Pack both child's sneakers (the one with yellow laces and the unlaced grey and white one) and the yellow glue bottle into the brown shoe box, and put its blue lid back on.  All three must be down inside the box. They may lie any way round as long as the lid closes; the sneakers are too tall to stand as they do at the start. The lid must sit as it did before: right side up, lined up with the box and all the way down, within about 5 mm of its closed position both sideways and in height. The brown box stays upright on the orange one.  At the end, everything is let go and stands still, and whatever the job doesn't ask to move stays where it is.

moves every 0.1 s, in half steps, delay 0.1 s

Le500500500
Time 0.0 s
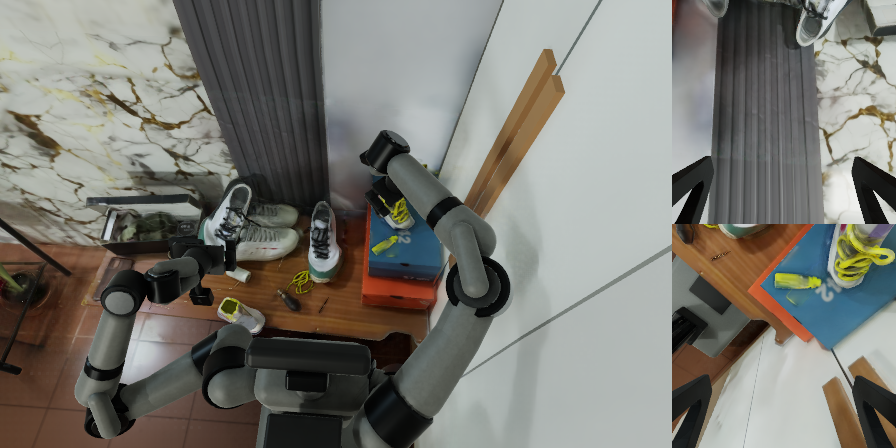C560 R534705379501600503577497563089e553641304 L432704354505561579400501506089e390723267

L500500504498500498500e498498504
L503500510498500494500e496498508
L505500514495500488500e495498512
L507496520495502486500e493494518
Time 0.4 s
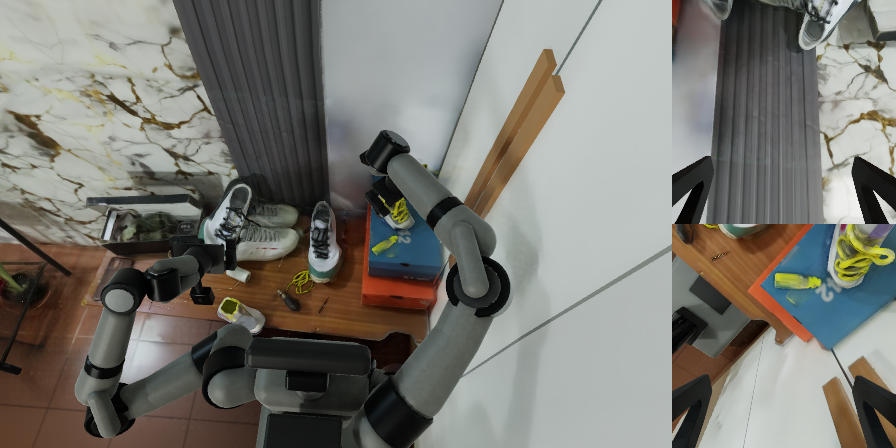C560 R534705379501600503577497563089e553641304 L432705355508563578400505506089e389722268

L507496524493502482500e491492523
L510492527491502479500e490490527
L512492531489500477500e490490531
L514492533488500475500e490488533
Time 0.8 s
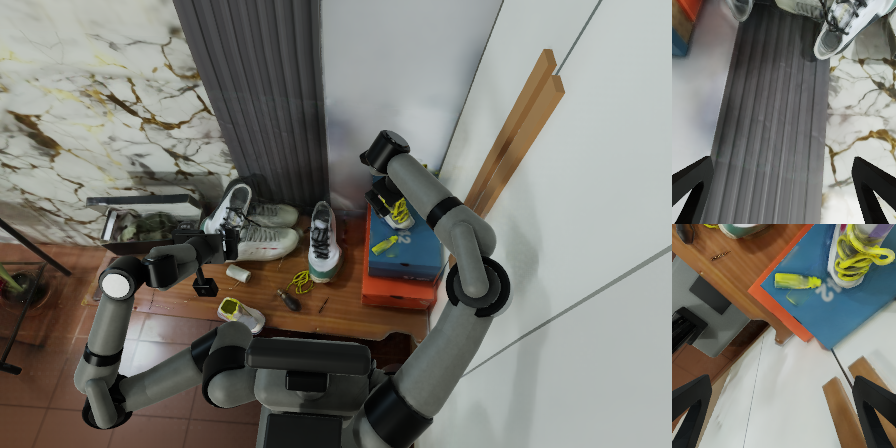C560 R534705379501600503577497563089e553641304 L434705361517566573402520505089e388721273

L516494535486500473500e490486533
L516496539482500471500e490484537
L519498543480500471500e488482539
L517498543480498471500e490480539
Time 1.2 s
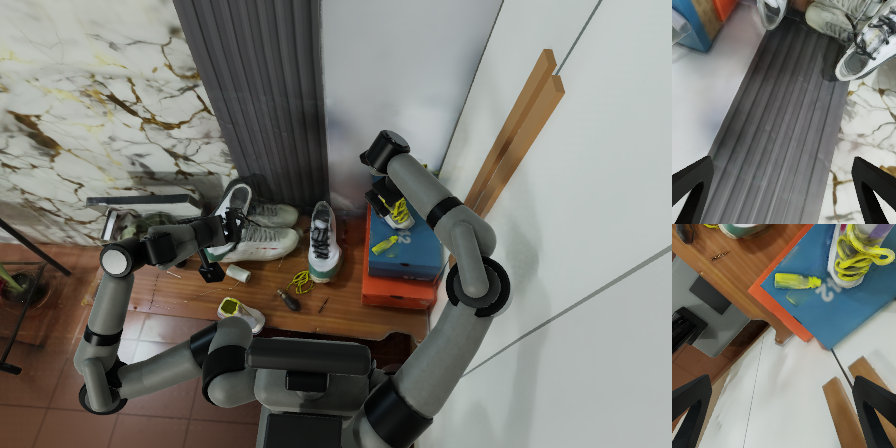C560 R534705379501600503577497563089e553641304 L437706367529570565407537502089e386720278

L517500545478496471500e490478539
L517506547474494471500e490476539
L517510547472492474500e492472539
L515514547470490474500e492472539
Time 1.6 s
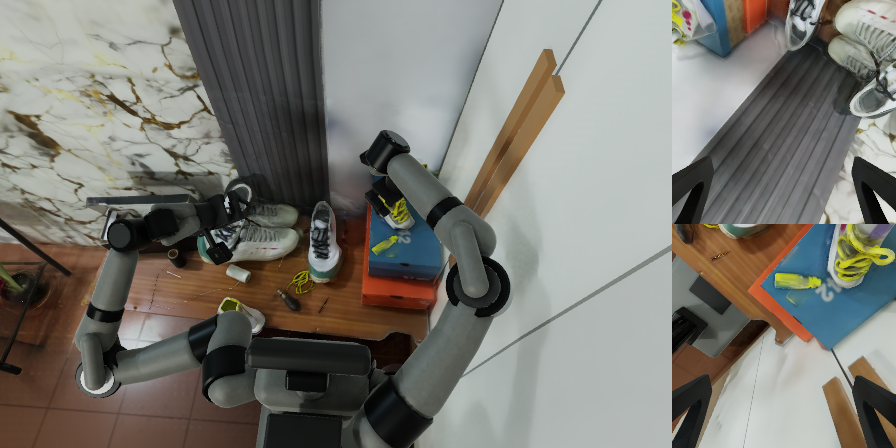C560 R534705379501600503577497563089e553641304 L440709376542573553417555490089e384716286

L511520545468488476500e494470536
L509526546467486478500e496468534
L507532544465484480500e496466532
L502538540465482484500e498464530
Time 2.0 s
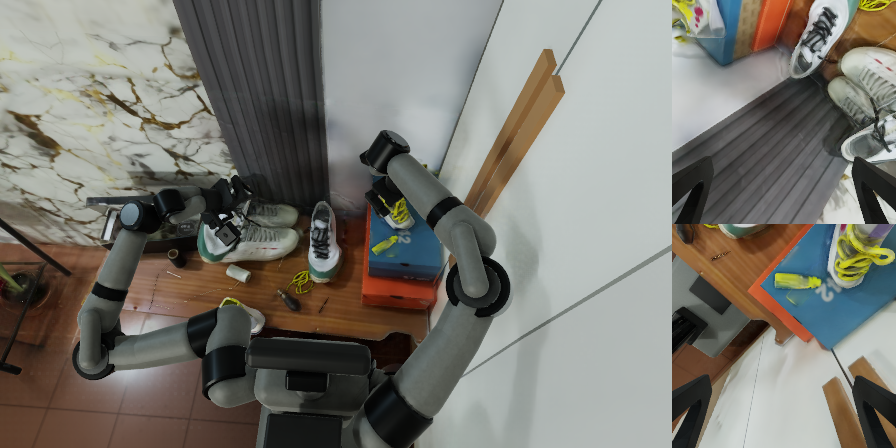C560 R534705379501600503577497563089e553641304 L443716385551577539429563468089e383711293

L498542536465480486500e498464526
L494550530463478488500e499462522
L487554525463476490500e499462520
L483558517464474494500e501462516
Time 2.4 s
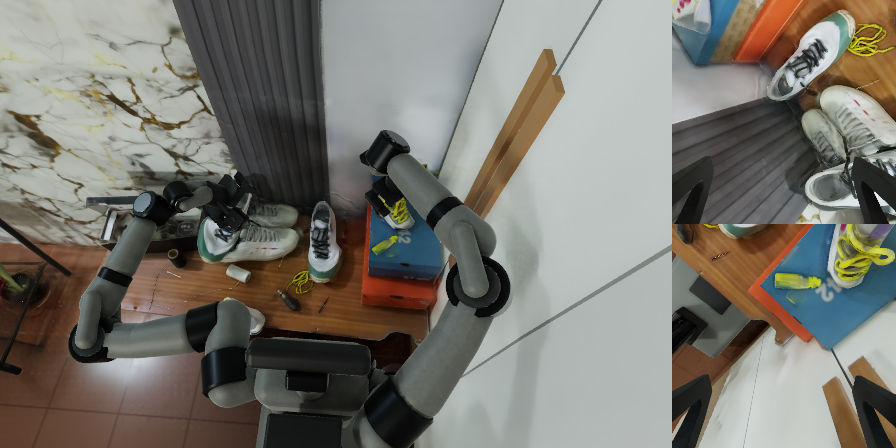C560 R534705379501600503577497563089e553641304 L443730391555581523444555439089e383704298

L477562509464474498500e501462514
L470566502464474500500e503462510
L464564498464472502500e502462508
L459564490466470504500e502462504
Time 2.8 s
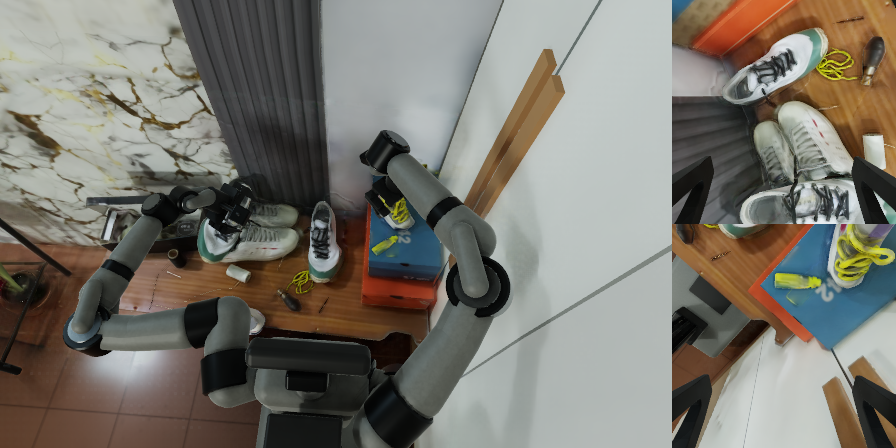C560 R534705379501600503577497563089e553641304 L440743391553584511456538419089e383698300

L455560483468470506500e502462500
L452560475468470508500e504464498
L448560467468472508500e504468496
L448552465473474510500e504468494
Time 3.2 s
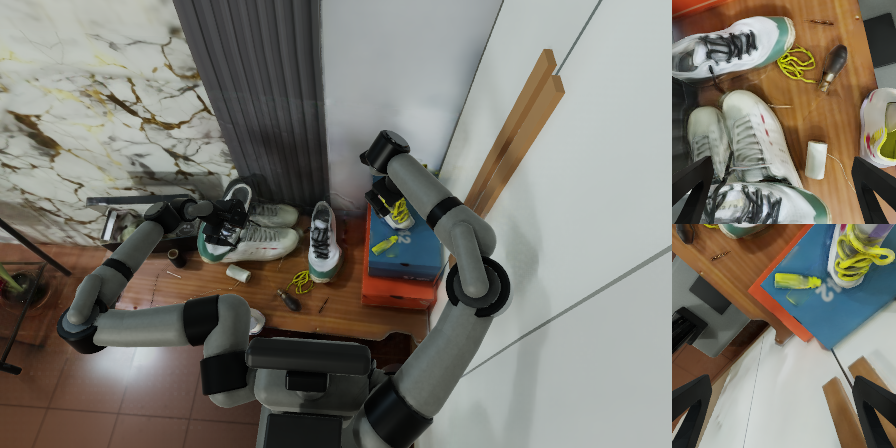C560 R534705379501600503577497563089e553641304 L432758385549587499472515405089e384692301

L446548463475474510500e504468494
L447544459477474511500e504472492
L447538459479476511500e503474490
L451534457481480509500e503476490
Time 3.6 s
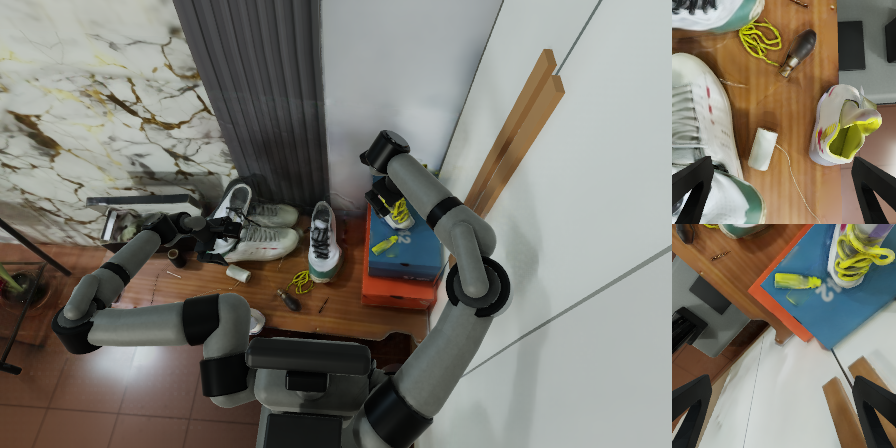C560 R534705379501600503577497563089e553641304 L423769376544589490489494401089e385687300

L457532456481480509500e504480492
L458522464485482509500e504480492
L466514470489486509500e504482492
L468512476492488506500e502486492
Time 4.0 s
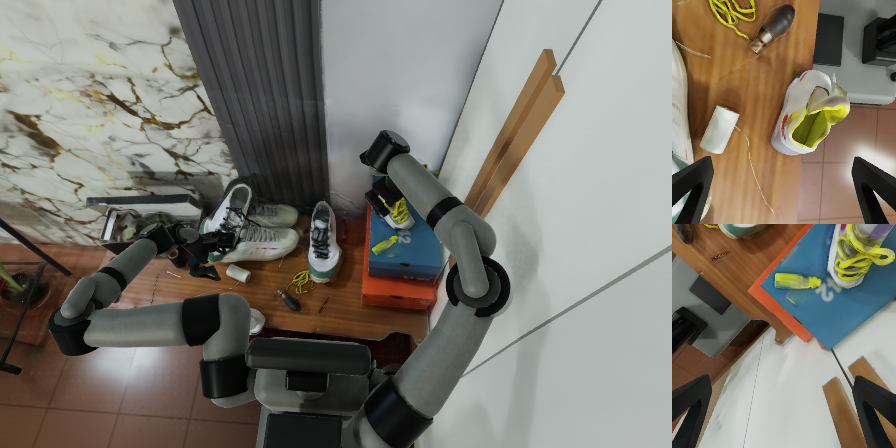C560 R534705379501600503577497563089e553641304 L417776367541590483501481402089e385684298

L475508483494490504500e502490494
L483506487496494502500e502494496
L492506492e502498498
L492498502
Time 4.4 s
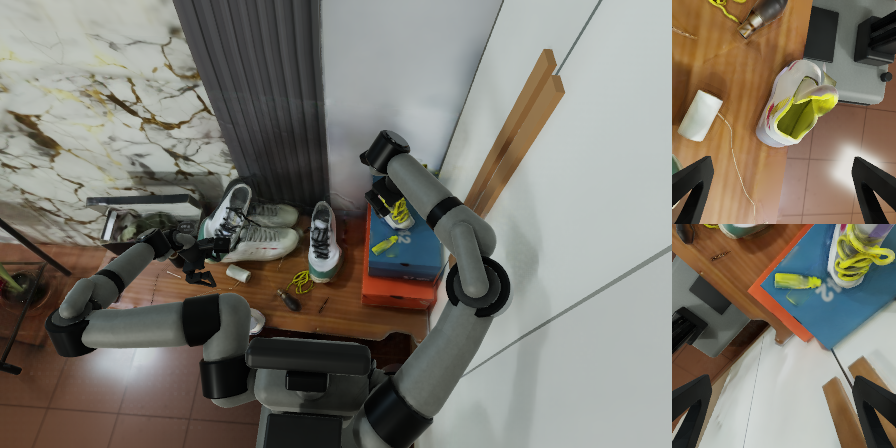C560 R534705379501600503577497563089e553641304 L414778363540590481506476403089e385682297

L492496506
L494500502
L494500500
L494500500
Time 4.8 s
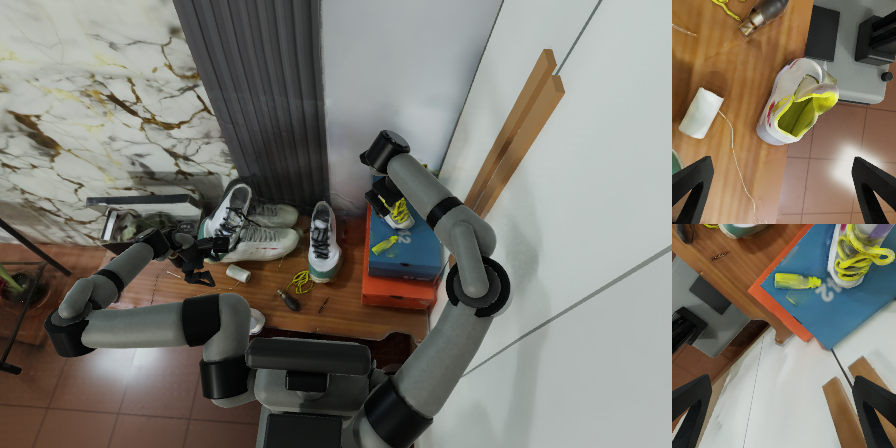C560 R534705379501600503577497563089e553641304 L413777364540590481506477403089e385682297

hold
hold
hold
hold
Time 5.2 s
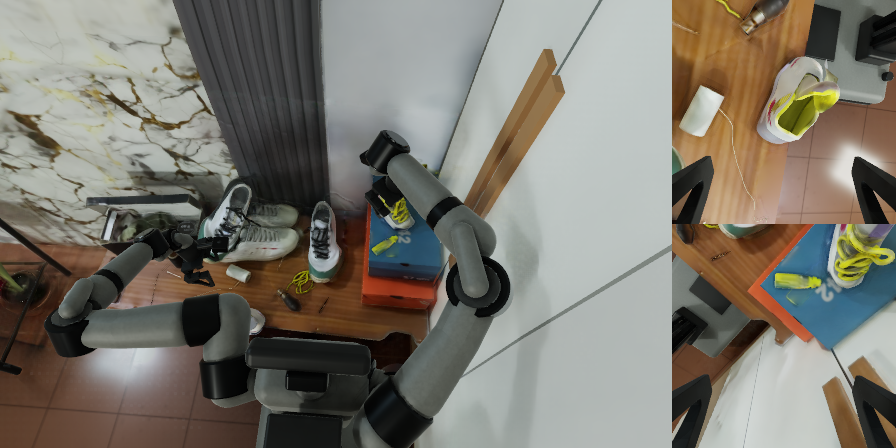C560 R534705379501600503577497563089e553641304 L412777364540590482507477403089e385682297

L497518490506514504500
L493538480512528505500
L490550473516534507500
L492556466514532505500
L495536476506520504500
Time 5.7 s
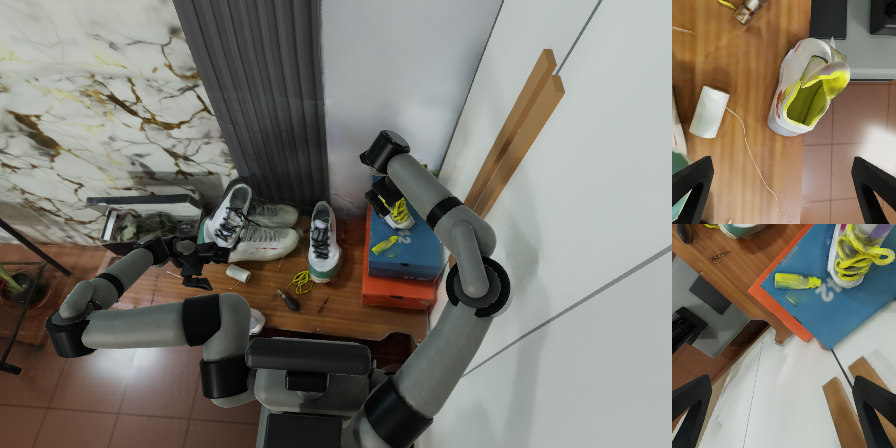C560 R534705379501600503577497563089e553641304 L411783362533593485490488401089e385683297

L497528480506518504500
L495530482510522503500
L497534478508522504500
L499524482502512502500
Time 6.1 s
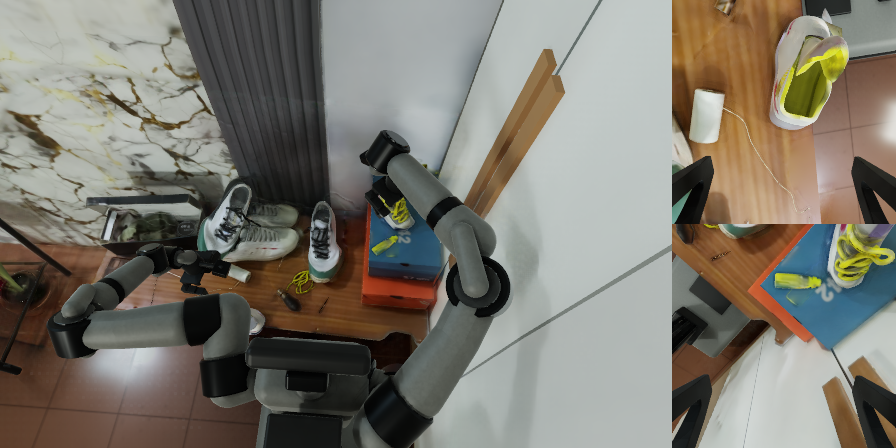C560 R534705379501600503577497563089e553641304 L409790359528595488475495403089e385684297

L501518488502510502500
L501518488504512502500
L501520486504512502500
L501518486504510500500
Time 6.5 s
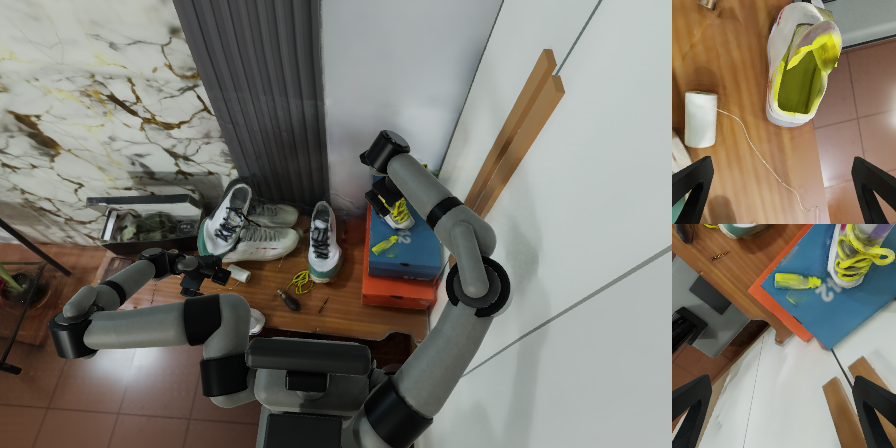C560 R534705379501600503577497563089e553641304 L409792358526596489470497405089e385685297

L501516488502510500500
L499516486502510502500
L499516488502510502500
L501512490502508500500
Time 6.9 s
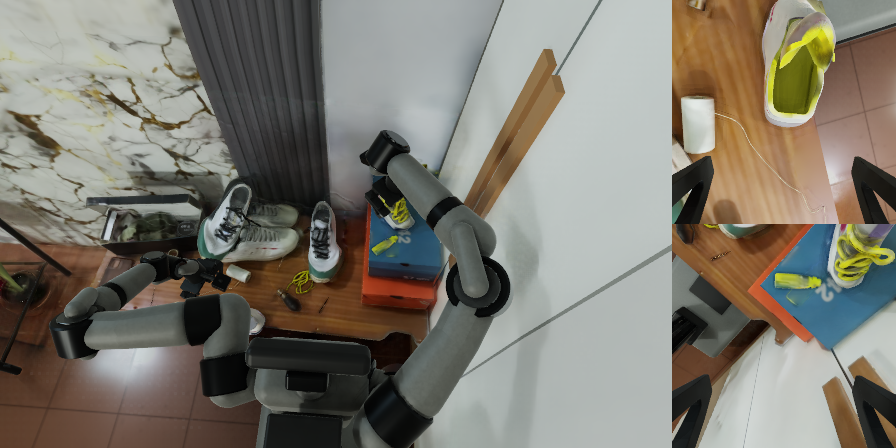C560 R534705379501600503577497563089e553641304 L408795357524597490464500407089e385686297

L504508492
L502504494
L502504494
L502504494
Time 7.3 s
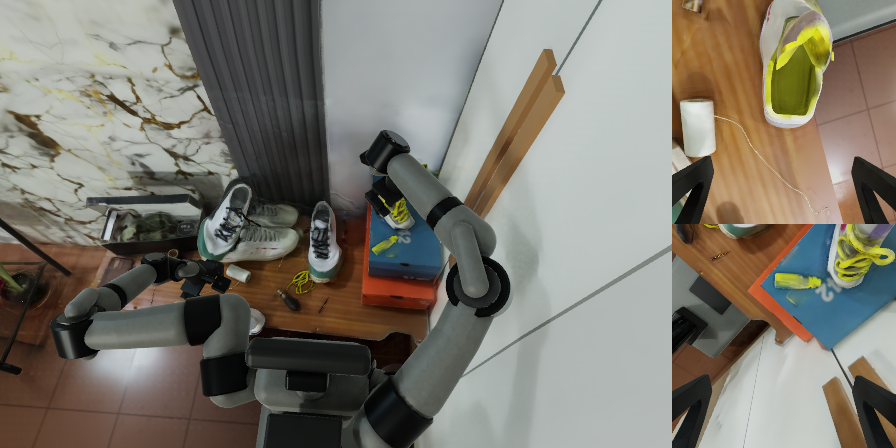C560 R534705379501600503577497563089e553641304 L409796356524597491462501408089e385687297

L502504494
L502502496
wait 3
L506528494500498500500
L513558489
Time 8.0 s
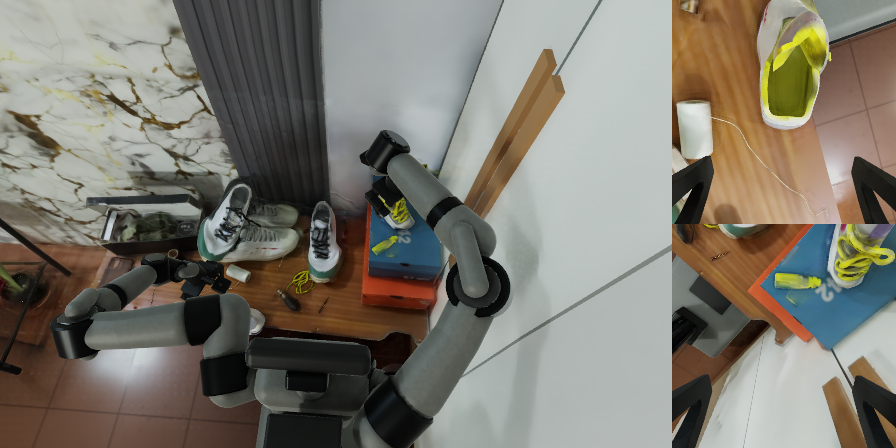C560 R534705379501600503577497563089e553641304 L408796355524597491461501408089e384688297

L515552489
L517550491498496498500
L514554497
L514558499
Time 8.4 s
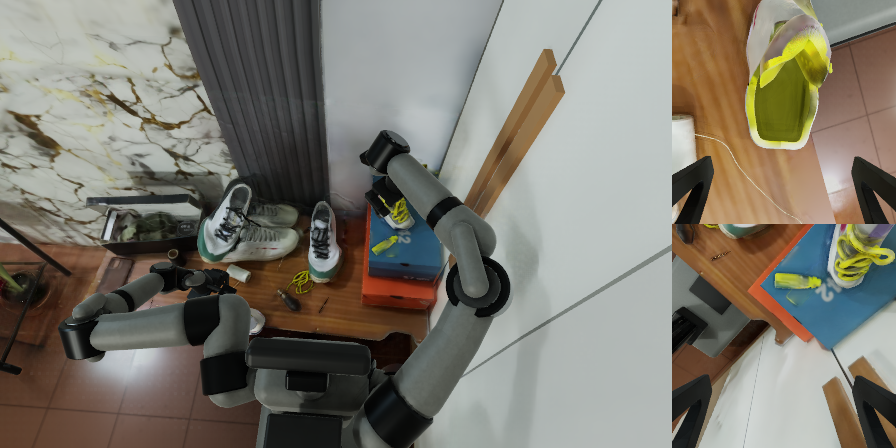C560 R534705379501600503577497563089e553641304 L411806353524596490462500408089e384694298

L520558493
L516552499
L514550503
L510532505502498500460
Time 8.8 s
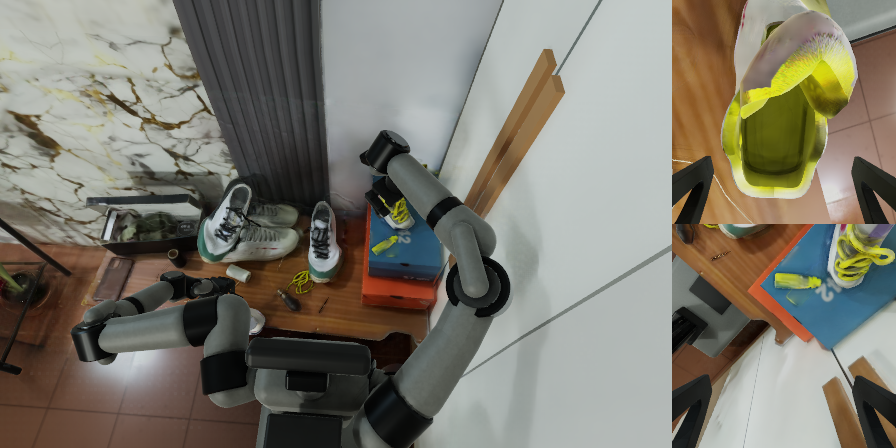C560 R534705379501600503577497563089e553641304 L414817351525596489462499408089e385703298

L506512506502498500460
L499500510502498500460
L496500506500498502460
L496500504500498502460
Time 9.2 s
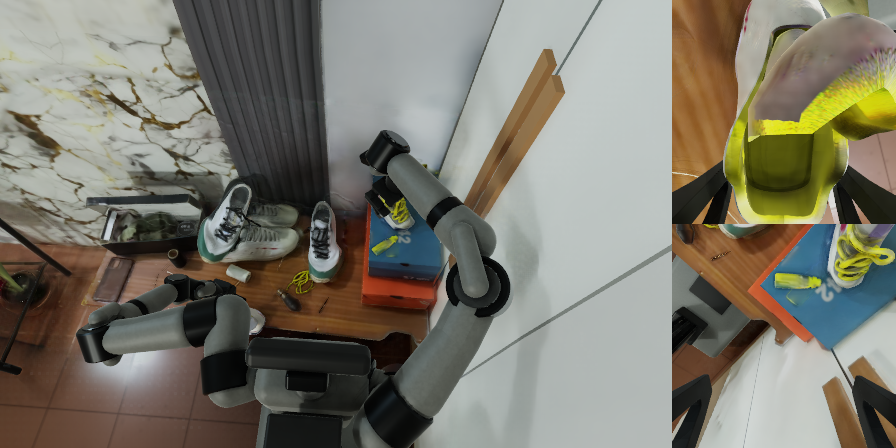C560 R534705379501600503577497563089e553641304 L415820351526596490462501407062e385706299

L496500506500498502460
L496500506
L496500504
L496454504
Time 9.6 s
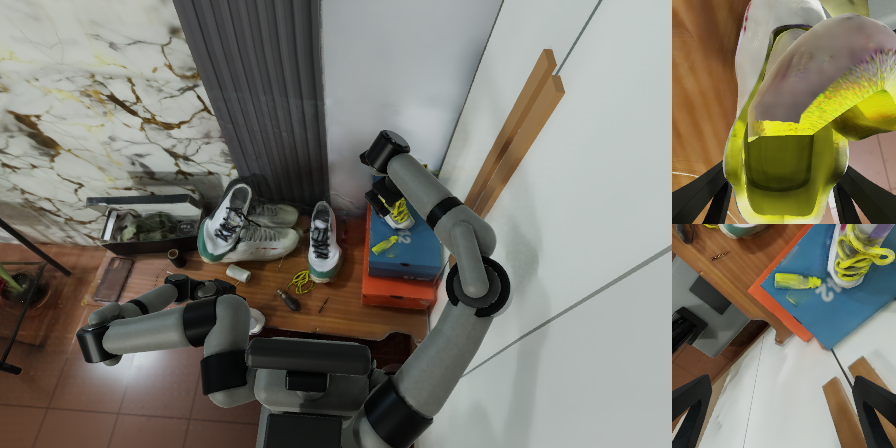C560 R534705379501600503577497563089e553641304 L415820351525596490463500407061e385705299

L496410504
L496424506
L495466510
L502494502
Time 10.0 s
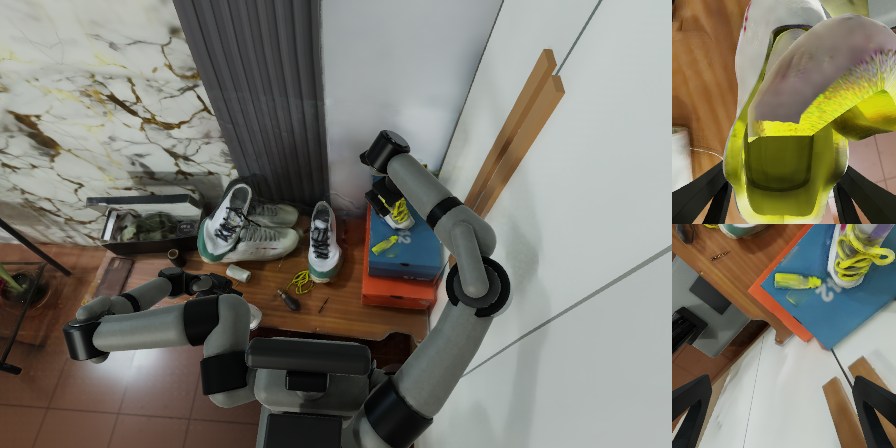C560 R534705379501600503577497563089e553641304 L414809352524597491463501407061e384696298

L506500496
L506500496
L506500496
L506498496
L504500498
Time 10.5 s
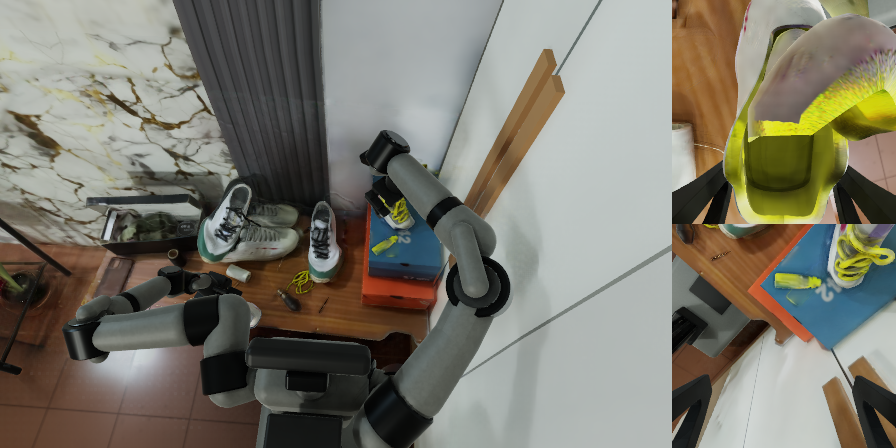C560 R534705379501600503577497563089e553641304 L414809353524597491463501407061e384696298

hold
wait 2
L525488490494486494490
L549476481485474489490
L563472474481470487490
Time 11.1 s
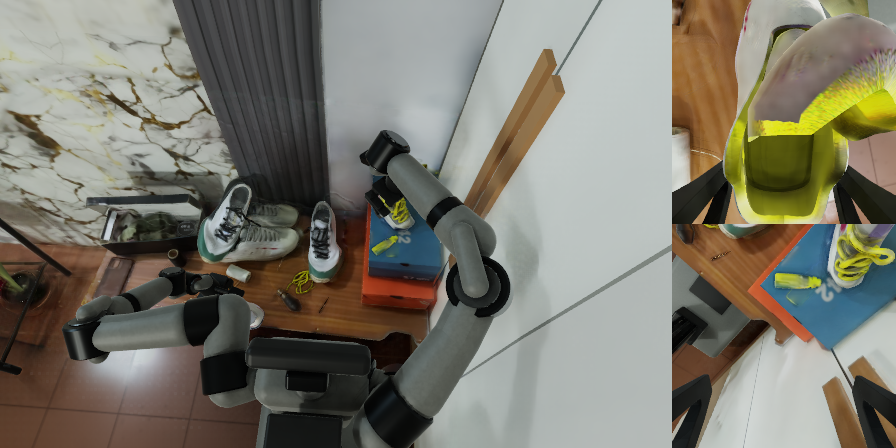C560 R534705379501600503577497563089e553641304 L418808350528595489470498405061e384696298

L551468487483468491490
L549466487483468491490
L553468481481468489490
L553470481483468489490
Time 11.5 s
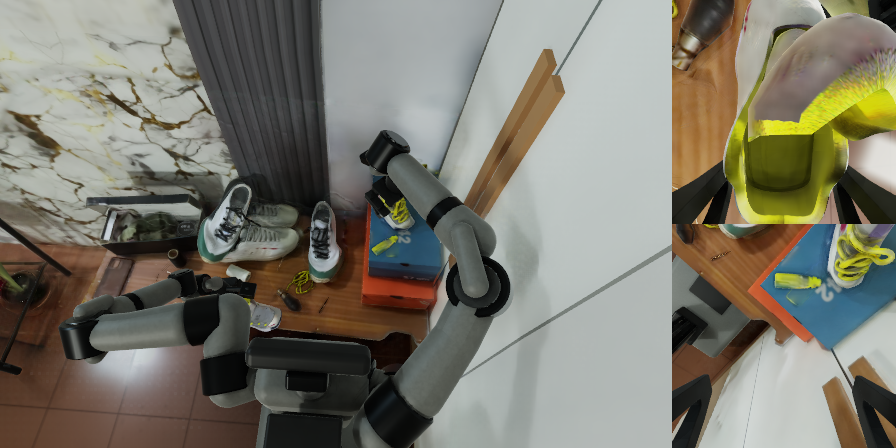C560 R534705379501600503577497563089e553641304 L430803345539590483492485401061e384693297

L553470483483468489490
L553474487483468489490
L554476491485468489490
L554484495485468489490
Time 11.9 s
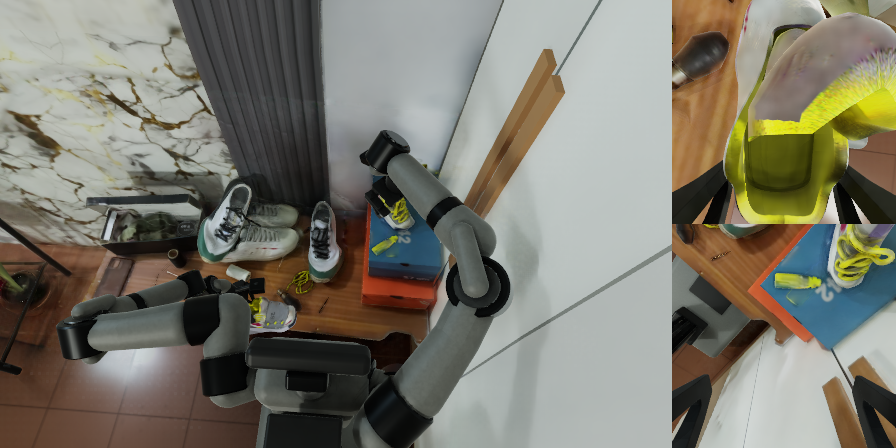C560 R534705379501600503577497563089e553641304 L442797340552583481515469406061e385692297

L554490499483468489490
L554498505483468489490
L556500507483468489490
L556504507483466487490
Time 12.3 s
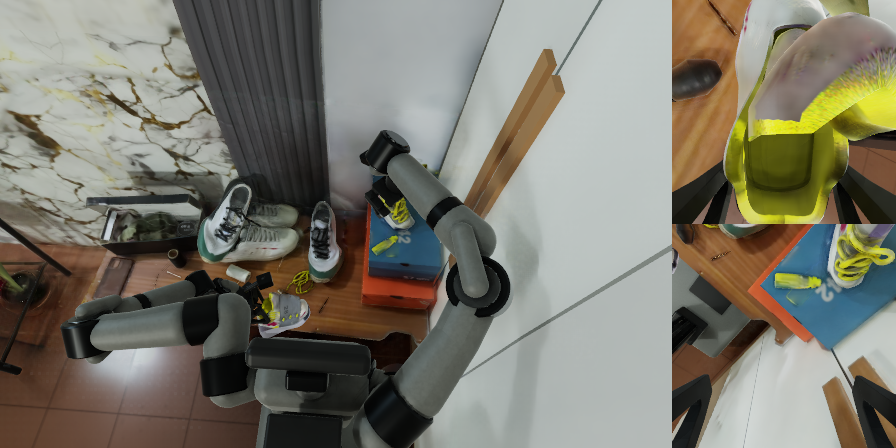C560 R534705379501600503577497563089e553641304 L452796339562577483530457415061e385694298

L552506505483466489490
L546510505481466489490
L548512501479468489490
L548512501481468489490
